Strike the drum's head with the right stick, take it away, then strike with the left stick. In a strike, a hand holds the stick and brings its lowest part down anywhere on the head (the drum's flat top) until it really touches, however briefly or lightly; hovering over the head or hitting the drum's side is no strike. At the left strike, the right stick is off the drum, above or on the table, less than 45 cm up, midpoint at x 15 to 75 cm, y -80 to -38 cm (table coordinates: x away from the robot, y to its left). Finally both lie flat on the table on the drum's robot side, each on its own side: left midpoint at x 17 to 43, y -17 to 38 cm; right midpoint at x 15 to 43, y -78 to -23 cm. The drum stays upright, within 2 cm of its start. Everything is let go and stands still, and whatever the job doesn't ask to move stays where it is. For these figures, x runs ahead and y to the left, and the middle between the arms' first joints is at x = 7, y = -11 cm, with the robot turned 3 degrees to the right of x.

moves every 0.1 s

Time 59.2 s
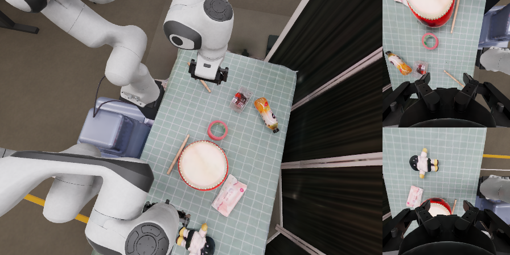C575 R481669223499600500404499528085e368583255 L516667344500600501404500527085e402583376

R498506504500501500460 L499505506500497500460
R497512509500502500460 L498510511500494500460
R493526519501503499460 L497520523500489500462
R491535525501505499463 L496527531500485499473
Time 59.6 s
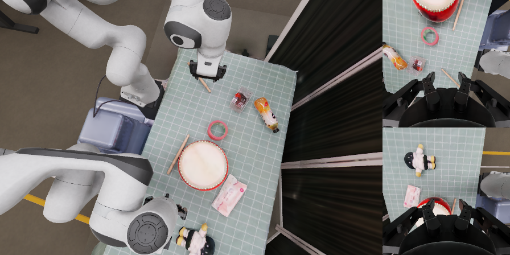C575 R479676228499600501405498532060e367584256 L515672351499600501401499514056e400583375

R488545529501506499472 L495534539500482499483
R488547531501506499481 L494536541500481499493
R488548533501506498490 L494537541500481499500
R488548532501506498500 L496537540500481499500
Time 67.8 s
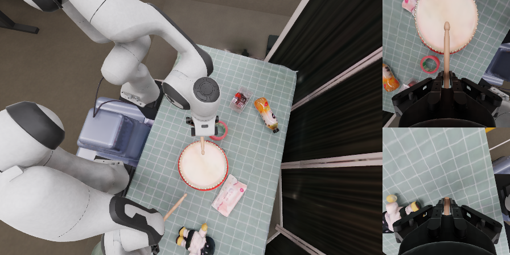C575 R456724190504600506427499568014e415577256 L511690304501600500400501496015e423576368

R501545496
R501533497
R501519497
R502513500
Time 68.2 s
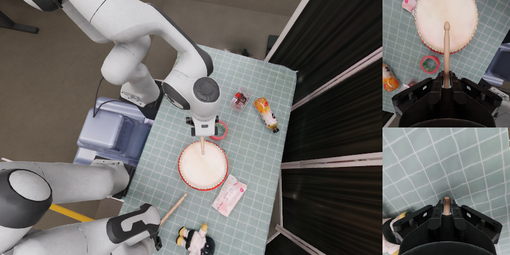C575 R456736189505600506427500568014e415578229 L511690304501600500400501496015e423576368

R500506500500500499526
R500502500500500499526
R501500500500500500525
R501500500500500500517
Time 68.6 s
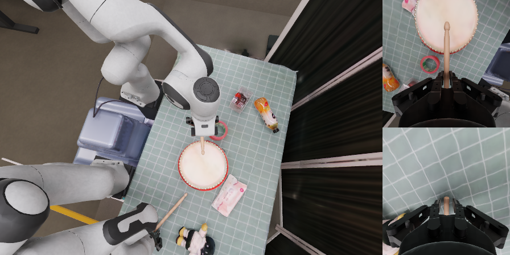C575 R456737189505600505427500568036e415579225 L511690304501600500400501496015e423576368

R501500500500500500509
hold
hold
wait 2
R500493500 L500504499502500501490
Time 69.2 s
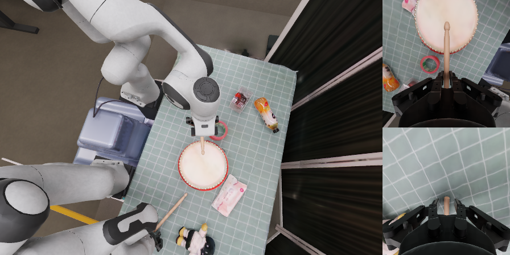C575 R457737189506600506427500568040e415579229 L511690304501600500400501496015e424576367

R500486500 L500507498504500501490
R499470500500500501540 L502513496508500500490
R501459501500500500540 L503515494511500500490
R502453501500500500540 L503517495512500500490
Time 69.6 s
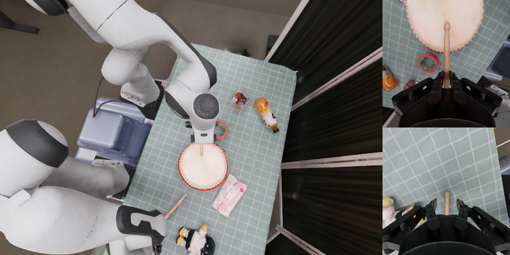C575 R457727188505600505427500568052e419577251 L510694303500599510400500497015e429575363

R500457502501500500533 L504516495511499500490
R497471501501500500525 L503512497508499500490
R499480500501500499516 L502509497506500500490
R499493501500500500508 L502504498
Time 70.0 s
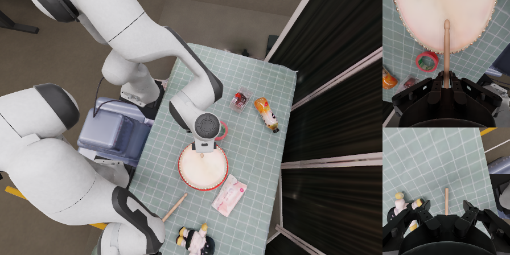C575 R457713189505600506427500568085e417581273 L511699302499598522400500496015e437576358

R500498500 L502502499
hold
hold
hold
hold
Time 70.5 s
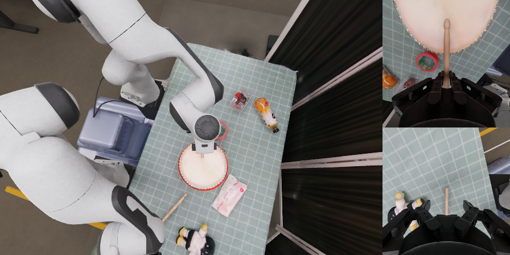C575 R457713189505600506427500568085e417581274 L511700302500597523400501496015e437576358

L500493501
L500485503
L497477520497500500490
L494475535495500500490
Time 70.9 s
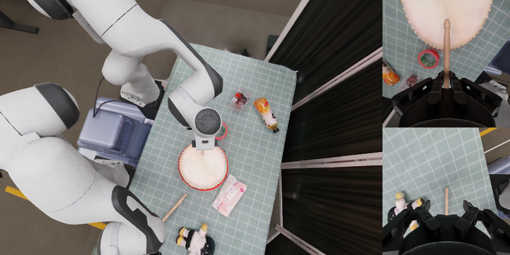C575 R457713189505600505427500568085e417581274 L511693306500598521400501496015e431576361

L490493552493500500490
L489510554493500500490
L491535545493500500490
L495547536494500499490
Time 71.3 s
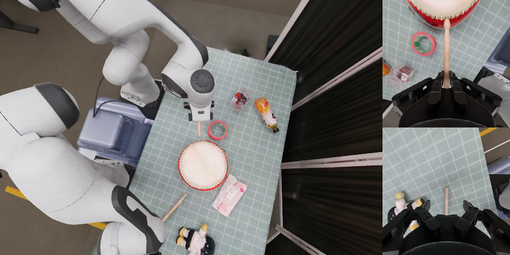C575 R457713189505600505427500568085e417581274 L508697326499599513400500496015e417577370

L496556521496500499490
L499559514
L501558507
L502556504
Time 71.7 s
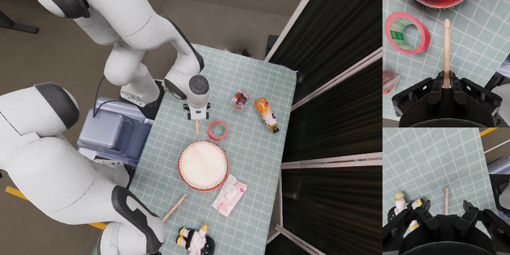C575 R457713189505600505427500568085e417581274 L506721333499600510400500496015e435575363

L502542502
L502530500
L503516500
L501512499
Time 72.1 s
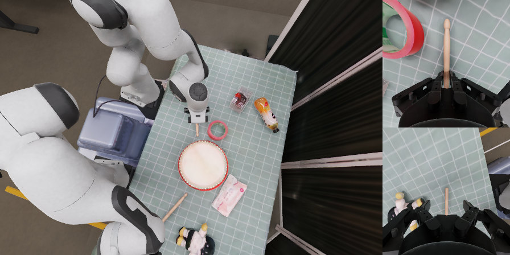C575 R457713189505600505427500568085e417581274 L506736333500600510400500496015e455578358

L500506500499500500525
L501502500499500500525
L501500500499500500525
L500500500500500500516
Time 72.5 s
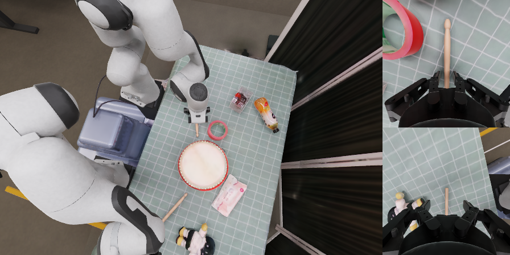C575 R457713189505600505427500568085e417581274 L506737333500600509400500496037e457579358

L500500500500500500506
hold
hold
L500490500
L500481500
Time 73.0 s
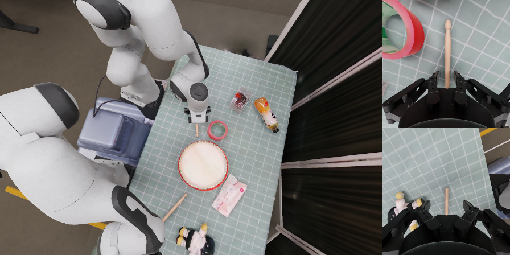C575 R457713189505600505427500568085e417581274 L507735333500600509400500496040e453578359

L499460500500500500540
L497448500500500500540
L497441500500501500540
L497444501500500500532
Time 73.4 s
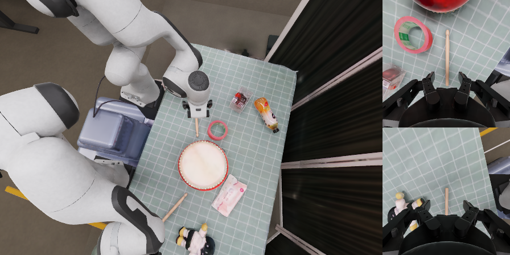C575 R457713189505600505427500568085e417581274 L507713333501600509400501496067e427576365

L498462501500500501523
L499475500500500501513
L499492499
L500498500
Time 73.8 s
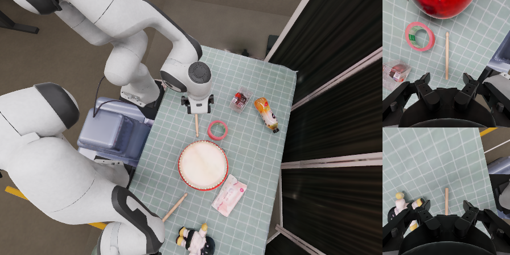C575 R457713189505600505427500568085e417581274 L507704333500600509400501496085e416577369

hold
hold
hold
hold
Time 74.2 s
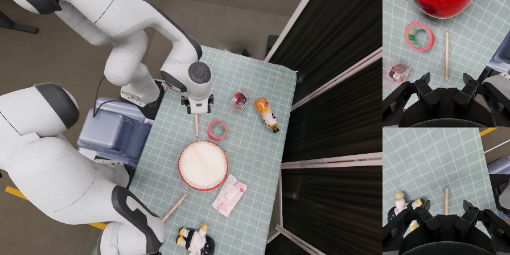C575 R457713189505600505427500568085e417581274 L506704334500600509400500496085e416577369

hold
hold
hold
hold
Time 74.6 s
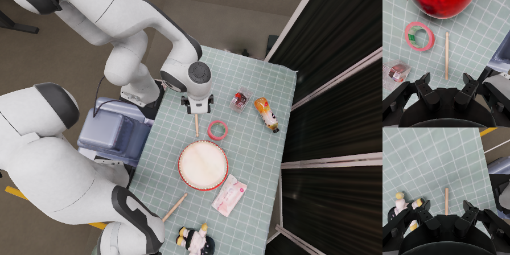C575 R457713189505600505427500568085e417581274 L506705334500600509400500496085e416577369

hold
hold
hold
hold
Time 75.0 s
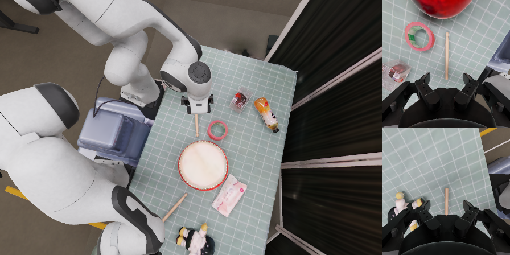C575 R457713189505600505427500568085e417581274 L506705334500600509400500496085e416577369

done
